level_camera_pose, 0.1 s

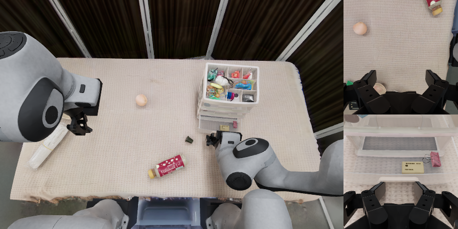R 216 833 214, 7 78 62, 99 -1 -10, 54. L -261 551 208, 0 100 1, -1 1 -100, 85. Camera 860, -1 93 36, 100 1 0
R554708304507578562599499490054 L435638302500600501499501400085

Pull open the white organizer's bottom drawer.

R554708301506578563600500491054
